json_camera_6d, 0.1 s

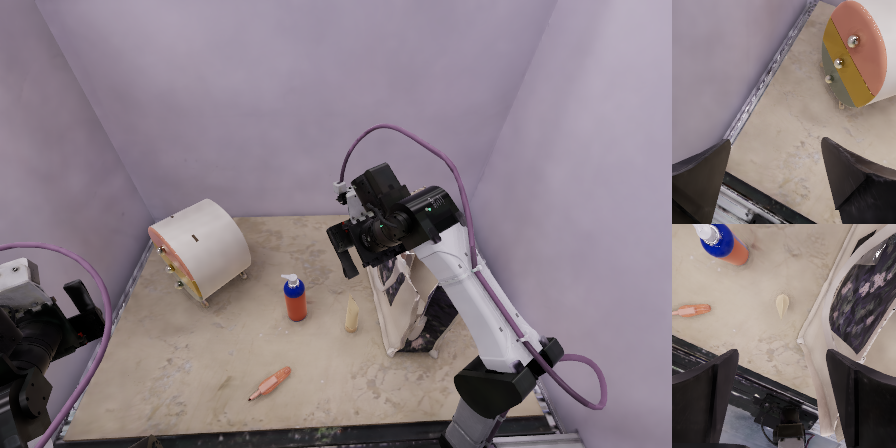R 58 79 649, -29 25 92, 86 -36 36, 83. L -464 170 536, -47 -26 84, 86 -35 37, 87. Camera 839, 2 -70 -71
{"right": {"position": [0.058, 0.079, 0.649], "rotation": [-0.419, -0.901, 0.112, 0.861, -0.356, 0.363], "gripper": 0.083}, "left": {"position": [-0.464, 0.170, 0.536], "rotation": [-0.200, -0.898, -0.391, 0.858, -0.353, 0.373], "gripper": 0.087}}

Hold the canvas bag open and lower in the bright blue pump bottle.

{"right": {"position": [0.017, 0.072, 0.658], "rotation": [-0.458, -0.888, 0.044, 0.822, -0.405, 0.402], "gripper": 0.084}, "left": {"position": [-0.464, 0.170, 0.536], "rotation": [-0.201, -0.898, -0.391, 0.858, -0.354, 0.372], "gripper": 0.087}}
